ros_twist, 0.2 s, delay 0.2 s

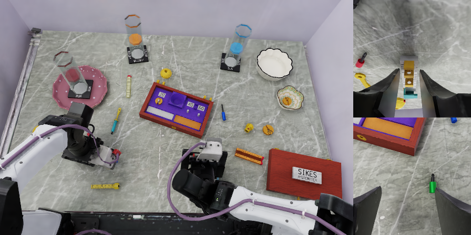R 225 -99 60, 89 -3 -46, -4 -100 0, 75. L 236 297 26, 1 1 -100, -97 25 0, 29. Camera 11 12 851, 40 -4 -92, 1 -100 5

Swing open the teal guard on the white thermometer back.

right_twist: {linear: {x: 0.000, y: 0.000, z: 0.000}, angular: {x: 0.00, y: 0.00, z: 0.00}}
right_gripper: {position: 0.075}
left_twist: {linear: {x: 0.000, y: 0.000, z: 0.000}, angular: {x: 0.00, y: 0.00, z: 0.00}}
left_gripper: {position: 0.000}
